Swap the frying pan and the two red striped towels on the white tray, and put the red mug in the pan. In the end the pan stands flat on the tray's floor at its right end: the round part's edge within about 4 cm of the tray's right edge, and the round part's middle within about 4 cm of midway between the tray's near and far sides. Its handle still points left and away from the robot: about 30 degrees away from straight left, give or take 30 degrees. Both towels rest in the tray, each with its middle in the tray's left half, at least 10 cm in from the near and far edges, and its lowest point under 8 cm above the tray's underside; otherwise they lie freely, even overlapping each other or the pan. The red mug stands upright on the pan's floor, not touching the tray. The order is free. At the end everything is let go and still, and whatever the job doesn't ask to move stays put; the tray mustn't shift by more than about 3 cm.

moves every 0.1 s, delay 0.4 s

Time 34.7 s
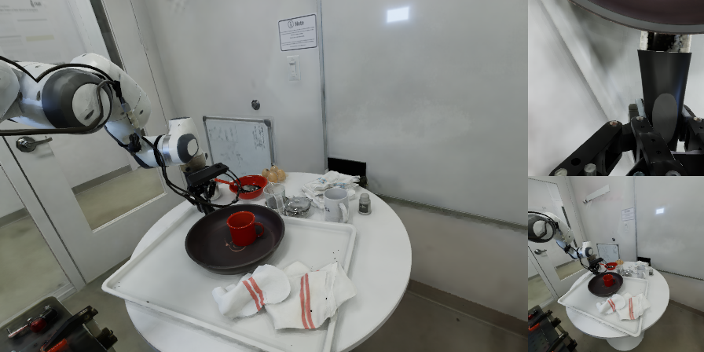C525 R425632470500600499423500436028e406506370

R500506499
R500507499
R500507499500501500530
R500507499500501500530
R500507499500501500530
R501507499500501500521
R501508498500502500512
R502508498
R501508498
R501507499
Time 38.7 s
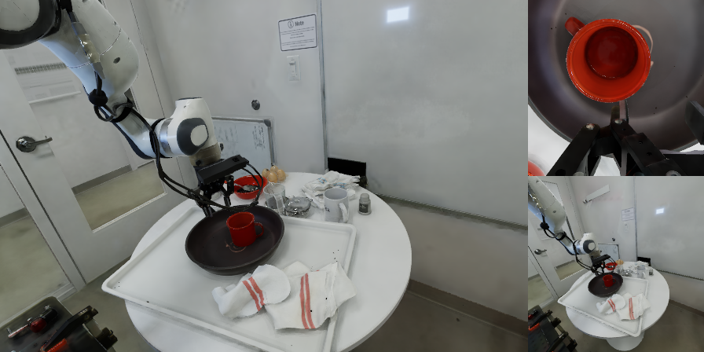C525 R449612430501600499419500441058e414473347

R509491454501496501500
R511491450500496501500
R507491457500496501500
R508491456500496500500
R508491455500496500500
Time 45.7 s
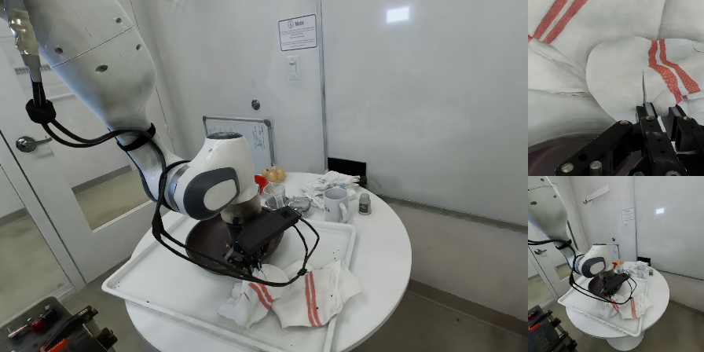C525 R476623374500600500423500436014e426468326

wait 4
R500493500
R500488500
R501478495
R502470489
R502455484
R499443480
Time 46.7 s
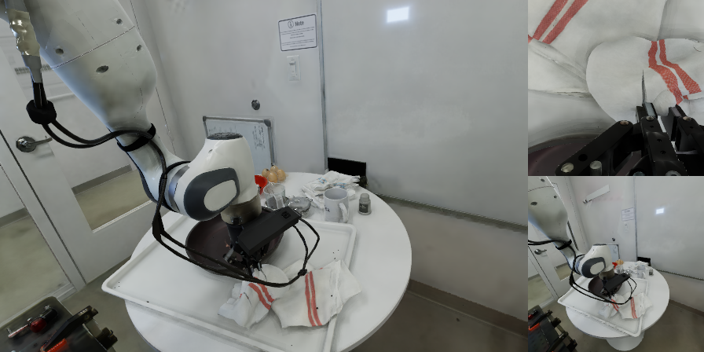C525 R477623374500600500423500436014e425467325

R492428483
R486417487499498503490
R471428498499497503490
R459443507499495503490
R450461513499495503490
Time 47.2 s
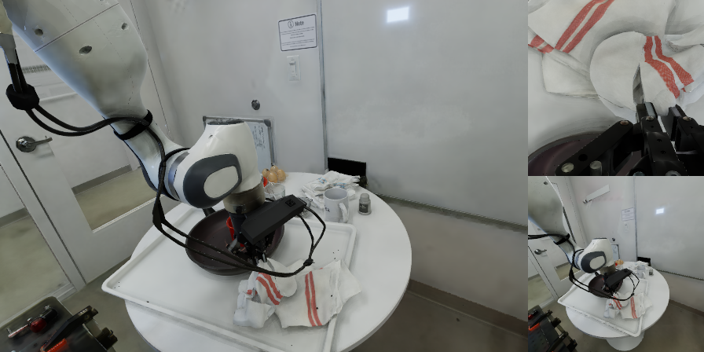C525 R481614373503600500422502438014e422463322

R445478516499494503490
R445488518499495503490
R446493519499496503490
R457494512499498502490
R459494513499498502490
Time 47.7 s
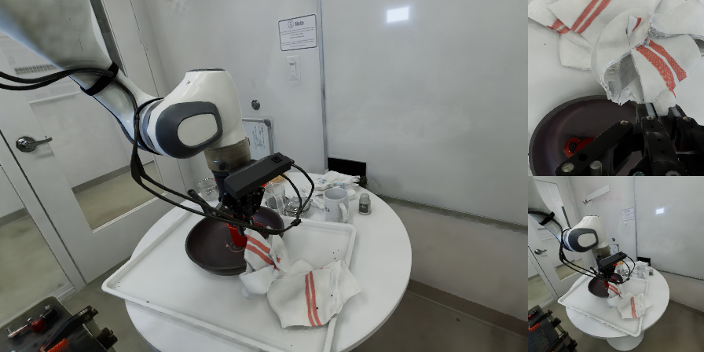C525 R474593378503600501424502435014e407453317

R459493514
R455493518499498501490
R461493513
R460493514499498501490
R461494514
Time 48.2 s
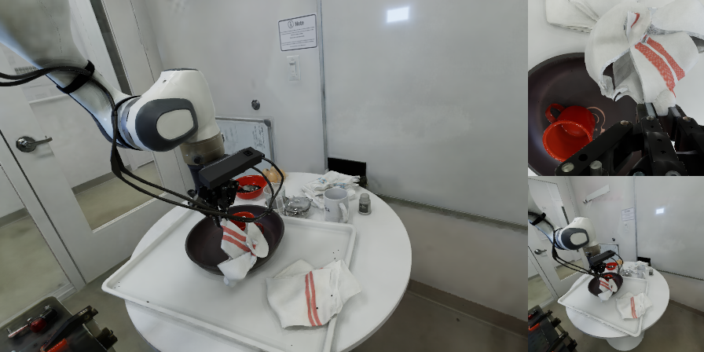C525 R461593387501600500428501431014e403452319

R458494517499498501490
R465494512
R465495514498497500490
R465496517498497500490
R463497521498497500490
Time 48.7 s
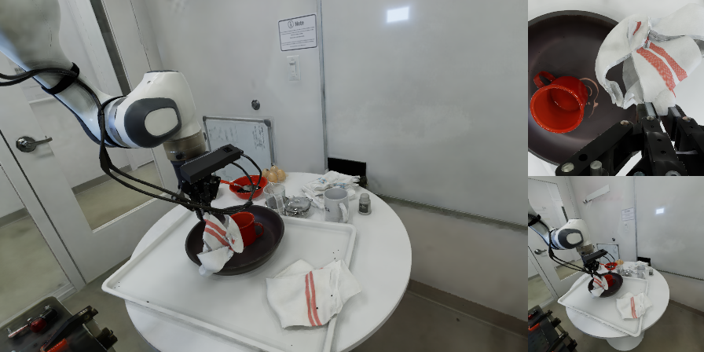C525 R447593397501600501430501429013e400451322

R470497517498498501490
R471499522498497501490
R473501526498497501490
R471503531498497501490
R476503525497498501490
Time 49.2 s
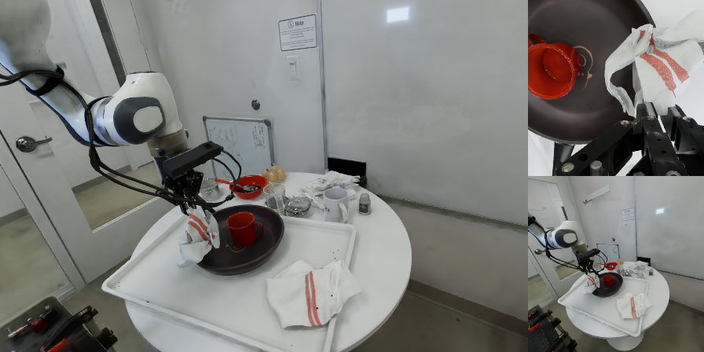C525 R436592405501600501432501426013e398451324

R476504528497497502490
R477504530497497502490
R475504536497497502490
R480503529497498501490
R479504531497497501490
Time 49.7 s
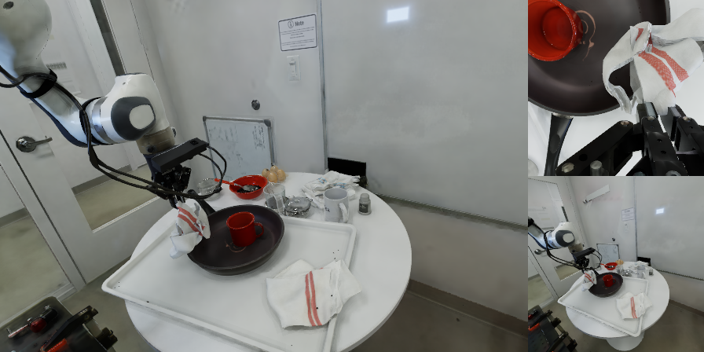C525 R426593415502600502435503424013e397453328

R479505532497497501490
R477505537496497501490
R482504530496498501490
R482507531497497501490
R482510533497497501490
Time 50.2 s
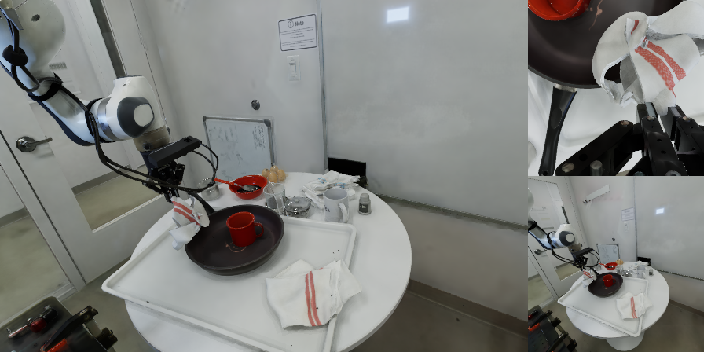C525 R418594427501600502438503422013e400457335

R481512536497497501490
R485510528497498501490
R490521519497498500490
R496532510497499500490
R499537505497500500490
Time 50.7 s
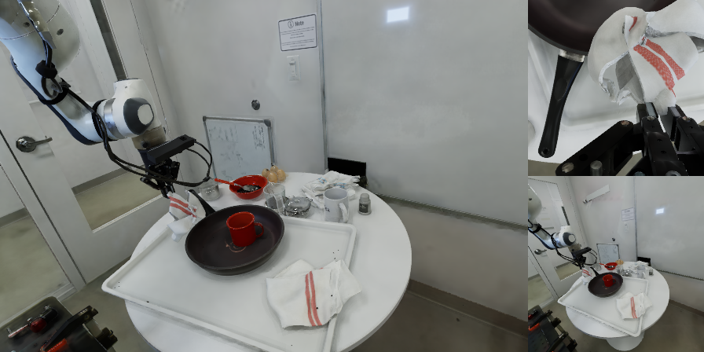C525 R411597440501600502441502419013e401463343

R500539504
R500537505
R500525505
R500521505
R502519503
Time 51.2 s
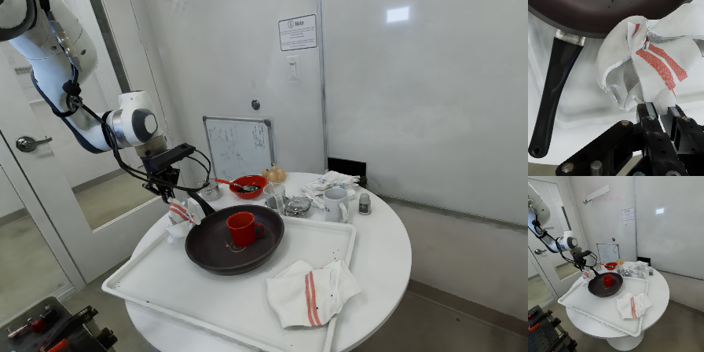C525 R407608445500600500442500419013e403471351

R505517501
R506515500
R508512499
R508509498499499499529
R508506498499499499529
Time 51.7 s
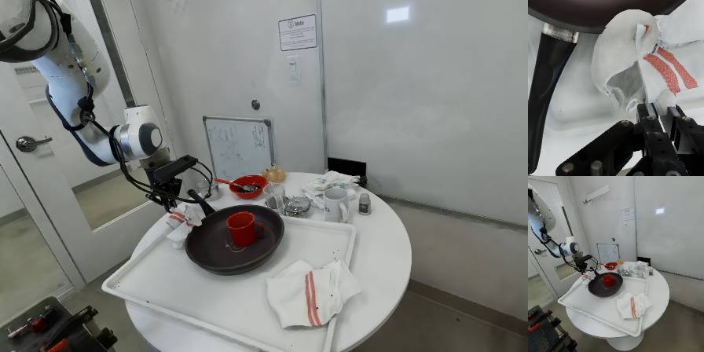C525 R405615447500600500442500419013e405476355

R507505498499499499529
R505504499499500500519
R503502500500500500510
hold
hold
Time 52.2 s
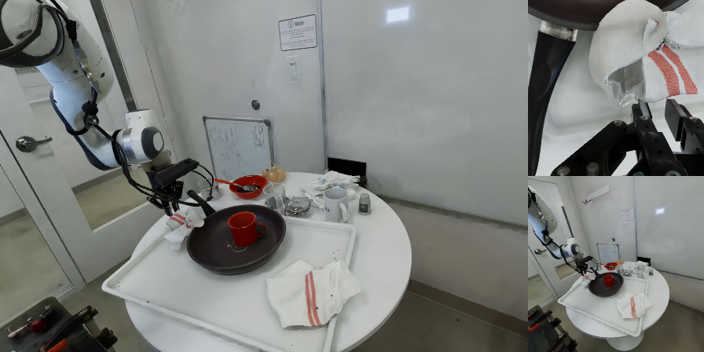C525 R406618446500600500442500419032e405478357

R500498501
R499498501
hold
hold
hold
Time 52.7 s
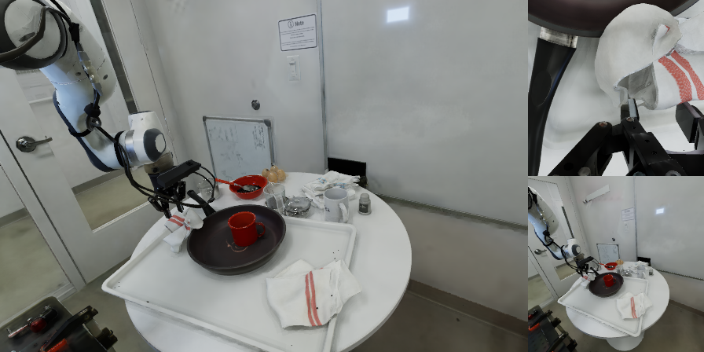C525 R407619446500600499441500419042e405478357

R500488499
R500477499
R500477499
R499480497
R497487494
R495492491497499501500
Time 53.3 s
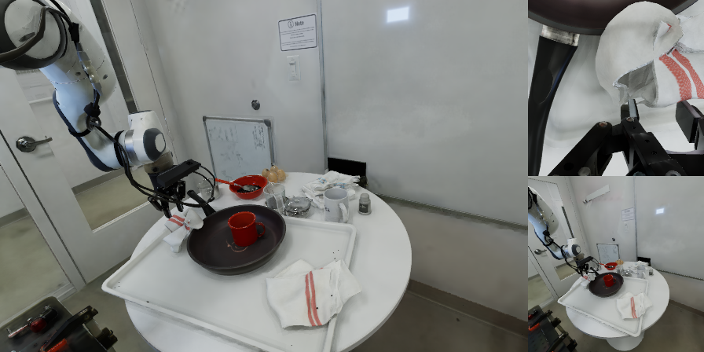C525 R407618447500600500441500419042e405478357

R494495489497499502500
R495495490497500502500
R497495492
R500496494
R501498496
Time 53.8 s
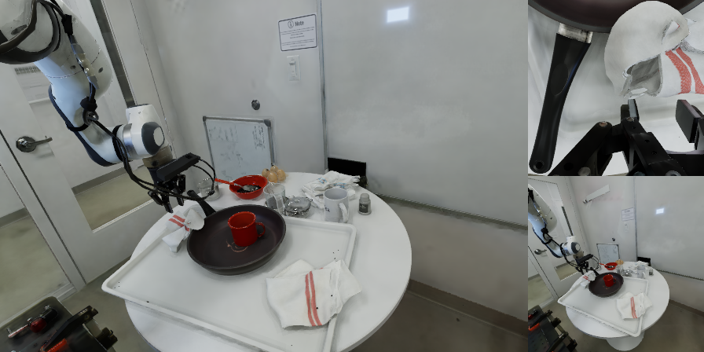C525 R408614448502600501442502419042e404476356

R501500498
hold
hold
R499501502
R499501502
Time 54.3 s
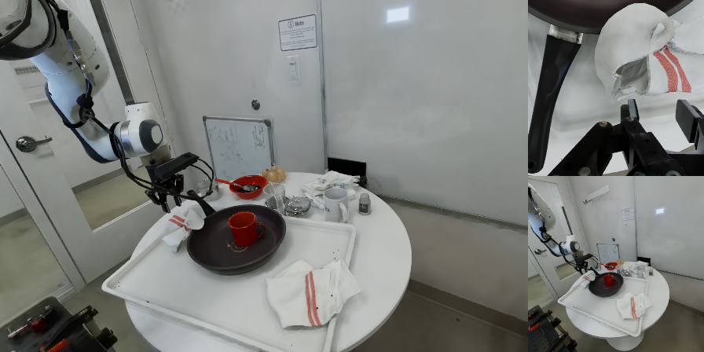C525 R407613446500600499442499419042e405475355

R500501502
R500501502
R500501502
R500501502
R500501502
R516501500500503500500e505502499
R558502494500510500500e518505494
R619503479500520500500e537509485
R609503481500517500500e533509486
R651504459500524500500e547513477
R603506470499517500500e533513486
R638507443499525501500e544517476
R597507459499518501500e532515484
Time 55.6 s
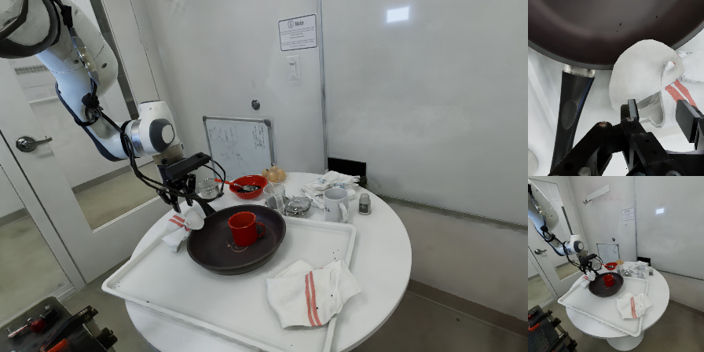C525 R429612441500600499431500427042e410475351

R634506424500525501500e542519471
R596507444500518501500e531516480
R622506410500524500500e538519468
R584506436500517501500e528516478
R597505411500521500500e531518469
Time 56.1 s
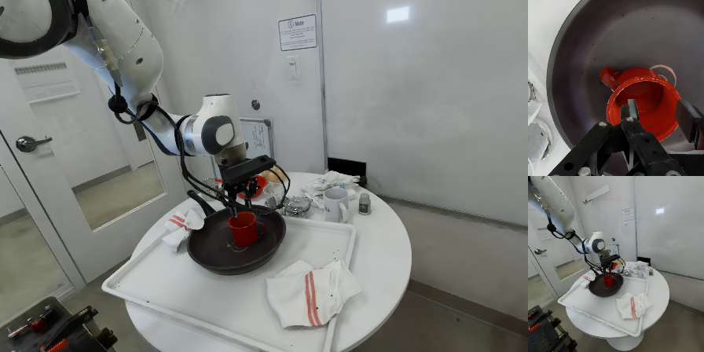C525 R475612421500600499414500450042e424477340

R592504404500521500500e530518467
R577504415500518500500e525517472
R550505445500511501500e518515483
R524506480500505501500
R507506504
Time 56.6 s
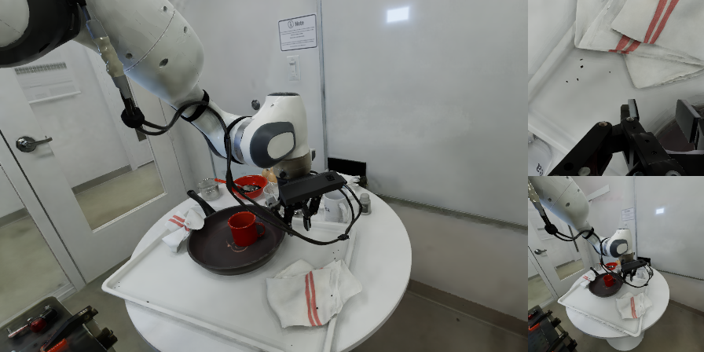C525 R513612387500600500403500476042e435480329

R501506512
R501505510
R503505505
R505505502
R505504499
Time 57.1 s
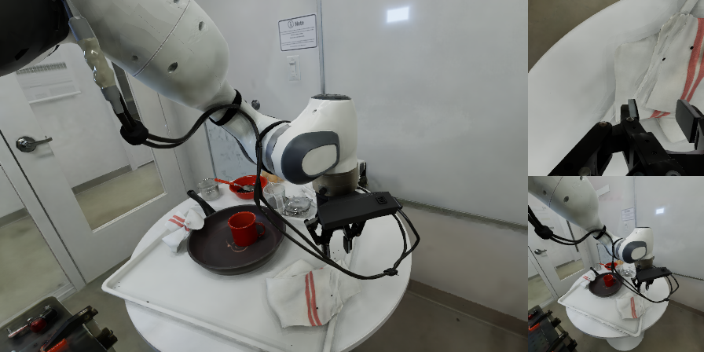C525 R525612372500600501401501485042e439482322

R504503498
R502501499
hold
R499498500
R498498500
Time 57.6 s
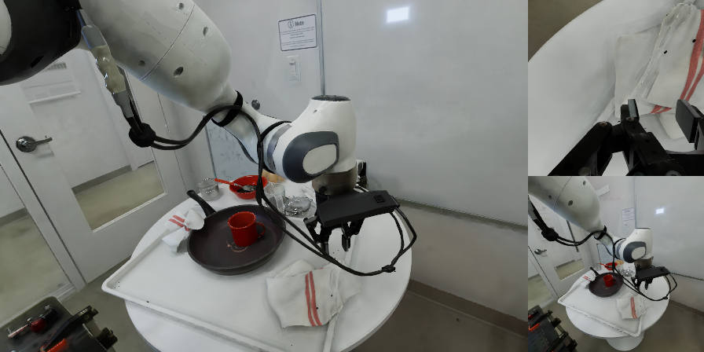C525 R526613374500600501401500485042e440484323

R498499499
R498499499
R499499498
R499499499
R498499499
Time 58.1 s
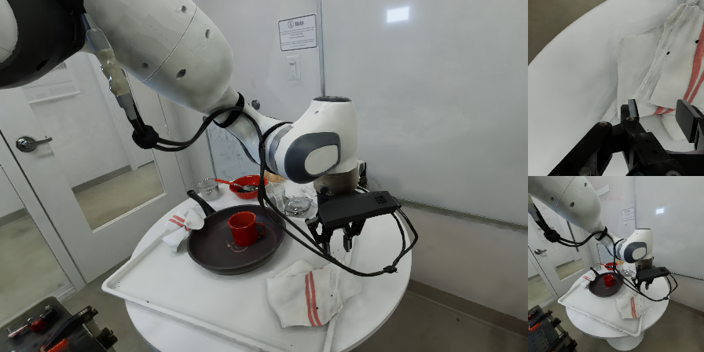C525 R526614374500600500401500485042e440484324

R498499499
R498499499
R502506504499500500528
R505514510499500500528
R510526517499499500525
R516536523500499500515
R517535521500499500506
R517536516
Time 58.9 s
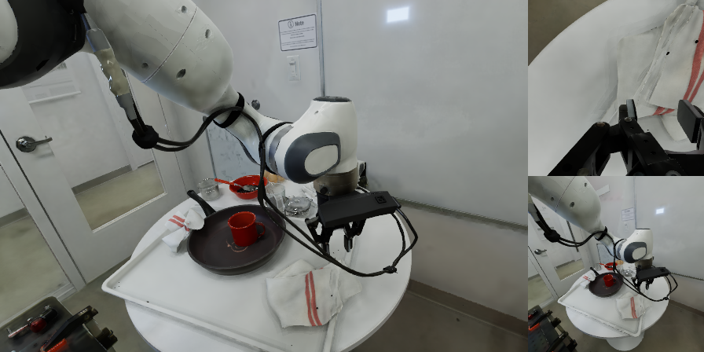C525 R526614374500600500401500485050e440485324

R517534512
R515525508
R513523506
R511522504
R510521503
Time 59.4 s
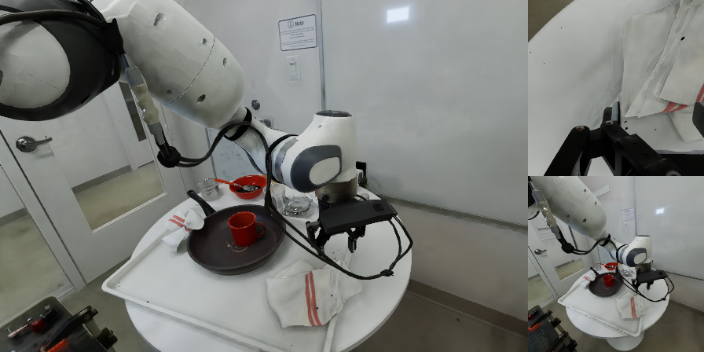C525 R528624380499600500401499485070e443494328

R509517502
R508515502
R508514502
R508514502
R508515502
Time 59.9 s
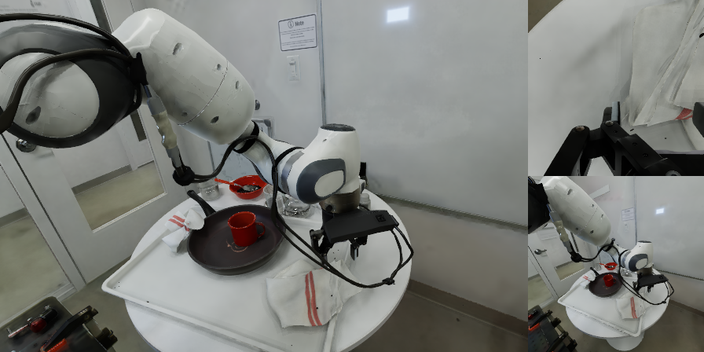C525 R529630381498600500401498485070e445500330

R509515502
R509513502
R509511502
R509509502
R509507502
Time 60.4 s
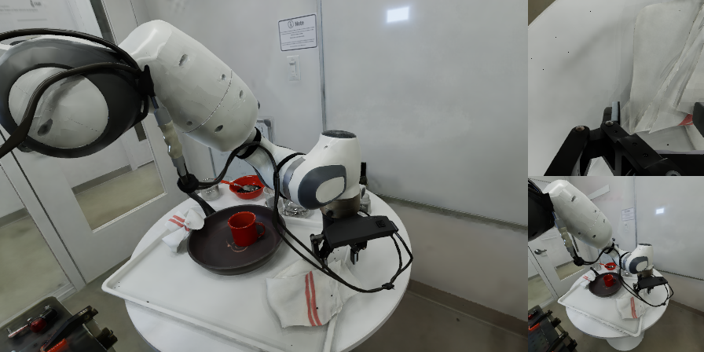C525 R529633381498600500401498485070e446502330

R509507502
R509507501
R509507501500500497460
R508507501500500497460
R506506501500500498460
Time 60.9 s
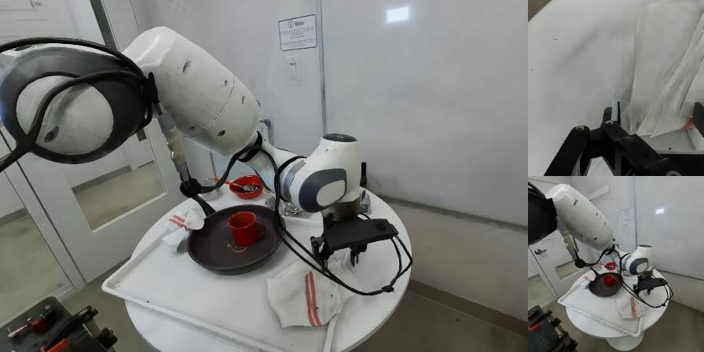C525 R529635381497600500401497485070e446504330

R504504501500500498460
R503504500500500499460
R502504499500500499463
R501502500500500499474
R498502499500500500482
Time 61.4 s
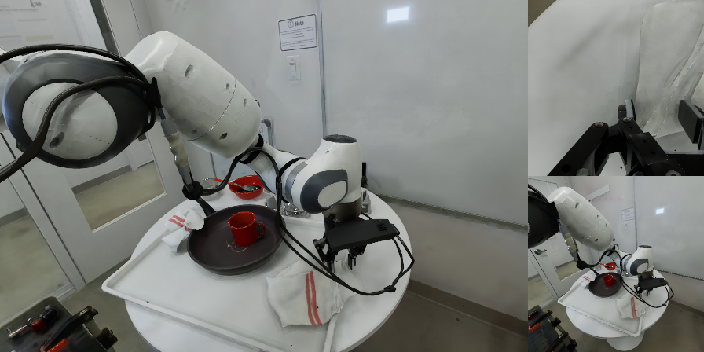C525 R530635382499600499401499485036e446505331

R495505498500500501490
R495504498500500501490
R495504498500500501490
R495503498
R496502498
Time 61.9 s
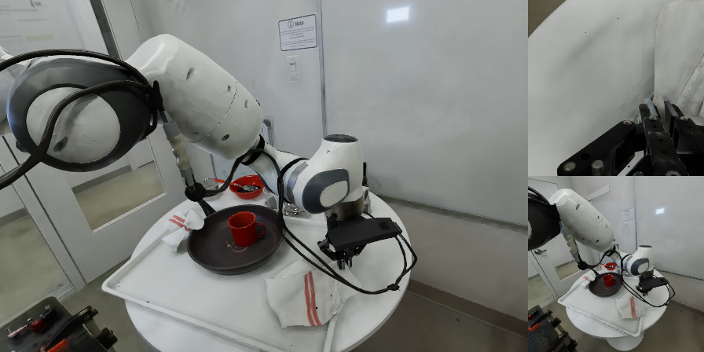C525 R532635382501600500401501485010e447506331

R496501498
R497501498
R497500499
R497500499
R498500499
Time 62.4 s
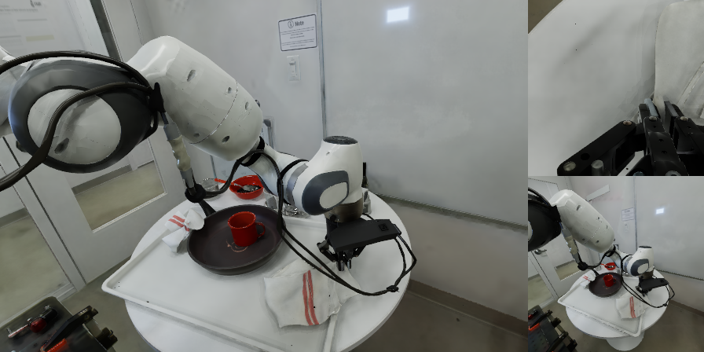C525 R532636382500600500401500485010e447506331

R498499499
R498499499
R498499499
R495486499
R492472498
R487452497
R483433497
R480416497
R483427498
R478425496
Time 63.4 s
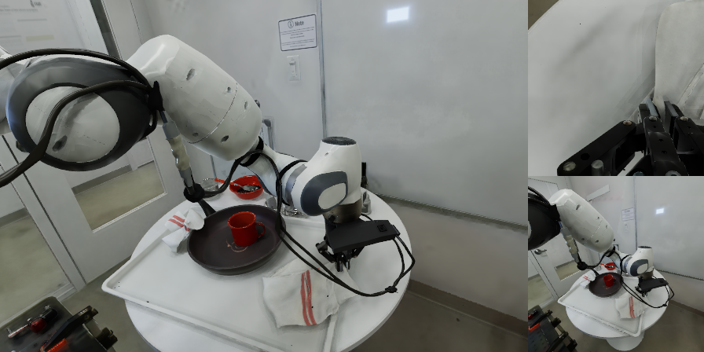C525 R530636382500600499401500485010e446505330

R470425494500498502490
R463421493500497503490
R468435493500497503490
R461432492500493503490
R454431490500488503490
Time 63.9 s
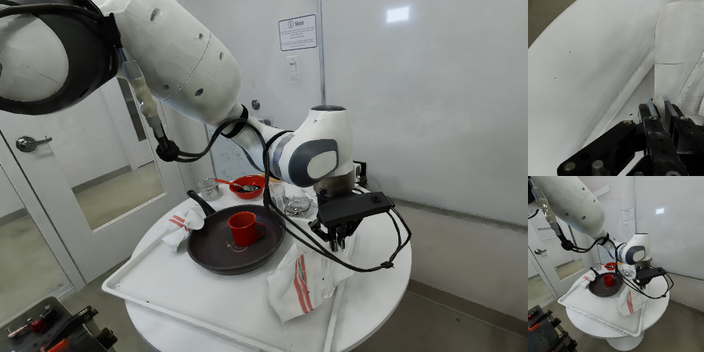C525 R527616382502600500401502484010e440488328

R445427489500484503490
R455439489500487503490
R451437487500486502490
R444439488500483502490
R435438489501481502490
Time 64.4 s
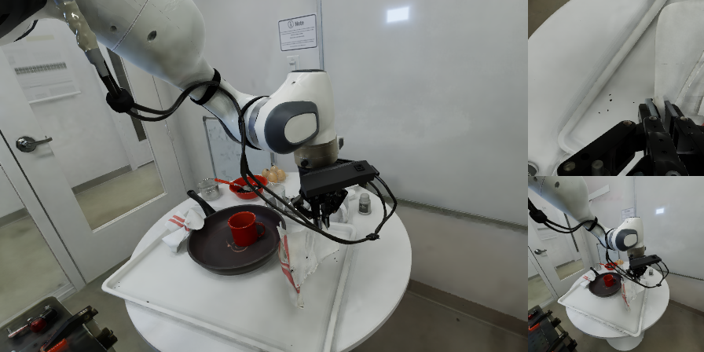C525 R517598381502600499403501477010e431473324

R446449491501485502490
R447456492500486502490
R449463493500486502490
R446467495500486502490
R457472495501489502490
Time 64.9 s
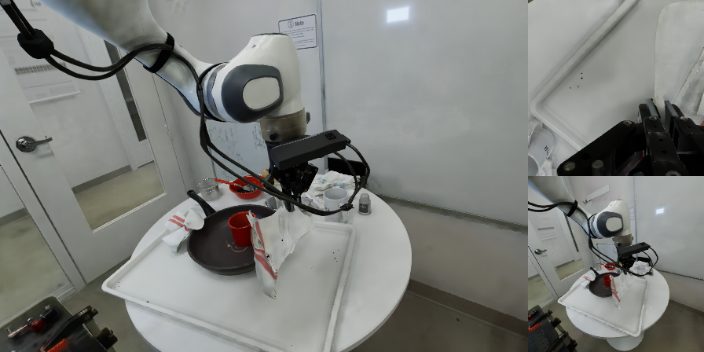C525 R503584380502600499407501462010e419460319

R456474497501488502490
R454477498501488501490
R449479501501486501490
R458481501501489500490
R457482503501489500490
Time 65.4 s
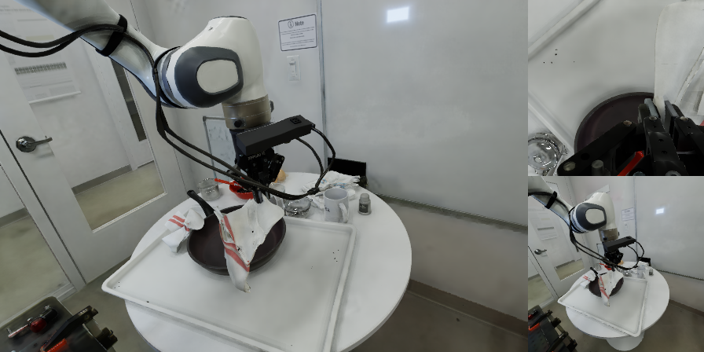C525 R486576379501600499414500450010e405452315

R456483504502488499490
R451485506502487499490
R462485505502489499490
R460485505502489499490
R459485505503488499490
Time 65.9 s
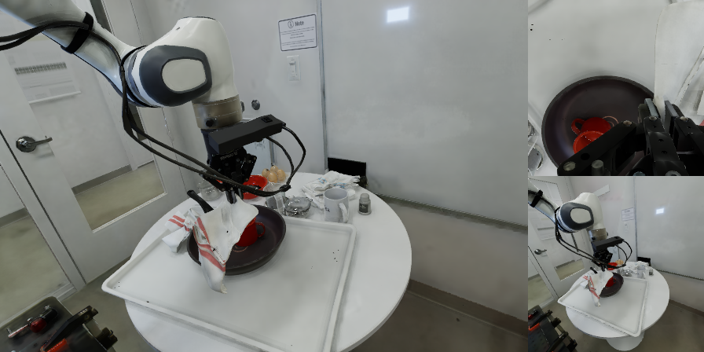C525 R471575380499600498420498440010e396448314

R453486507503487499490
R463486505502489498490
R461486505502489498490
R459486505502488498490
R454487507503487499490
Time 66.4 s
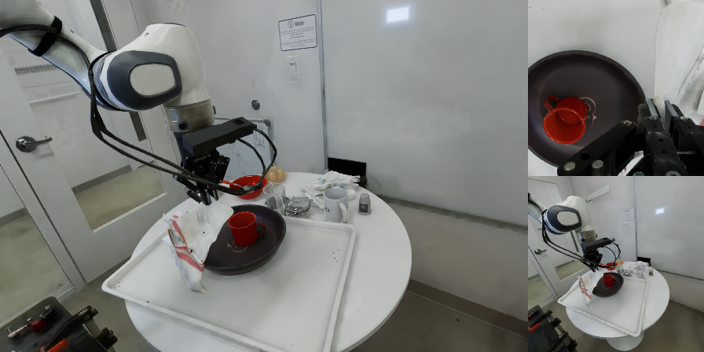C525 R456575382498600498427497431010e388446312

R463487505503489499490
R462488505503489498490
R460489505502488498490
R455490507502487499490
R464490506502489499490
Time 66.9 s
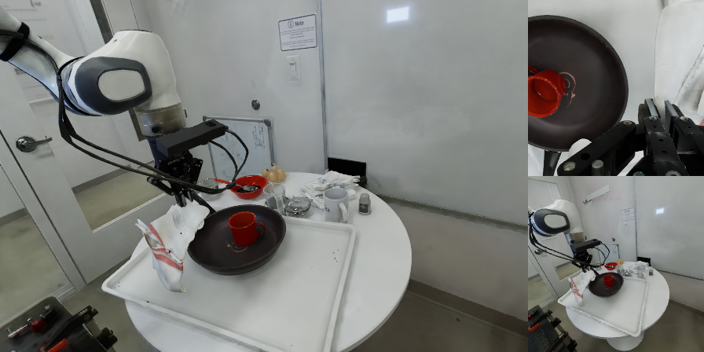C525 R441575384498600497436497423010e380445310

R463492506503489499490
R462495506503488499490
R456498507503487499490
R465496506503489499490
R465499506503489498490
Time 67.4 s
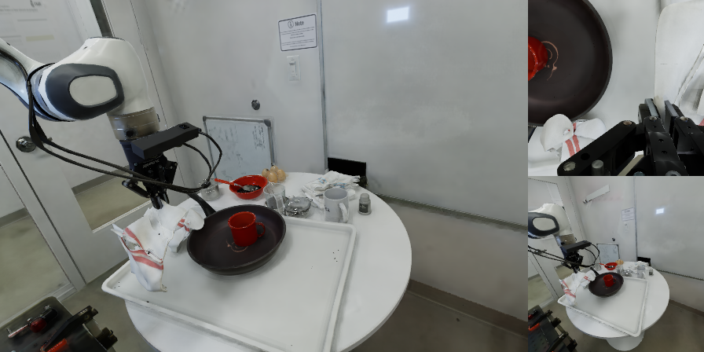C525 R428576386499600497444497417010e373444308

R464501507503488499490
R459505508502487499490
R467503507502489499490
R467506509502489499490
R466509510502489500490
